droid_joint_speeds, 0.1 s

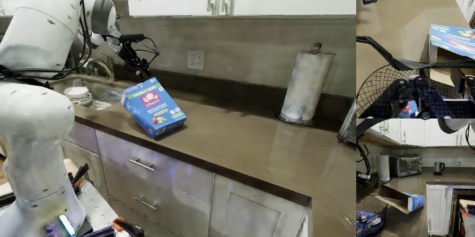R joints 25 39 30 -76 -55 69 -41, 534 290 188, 13 -80 -58, -99 -16 0, 41. Camera -25 -490 427, 63 63 -45, 71 -70 1

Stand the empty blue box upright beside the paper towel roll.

[0.01, 0.02, -0.01, 0.02, -0.03, 0.00, -0.05, 0.53]
